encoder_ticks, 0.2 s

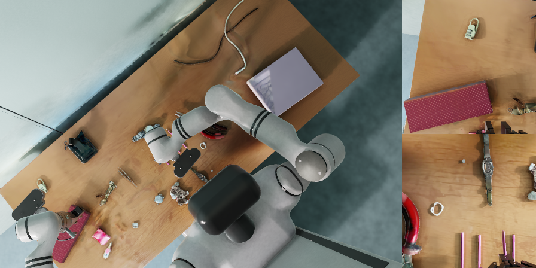R joints 85 112 -153 -59 -100 -67 64, 292 15 36, 2 1 -100, -18 98 1, 3. L joints -35 -59 123 86 97 80 -214, 312 355 128, 1 0 -100, 11 -99 0, 18. Camera 114 11 1419, 11 -9 -99, -66 -75 0
3019,3322,312,1380,908,1281,2781,3,1649,1376,3446,3027,3153,2963,-392,18

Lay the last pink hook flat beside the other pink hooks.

2995,3351,306,1454,908,1308,2766,0,1649,1376,3446,3027,3153,2963,-392,19
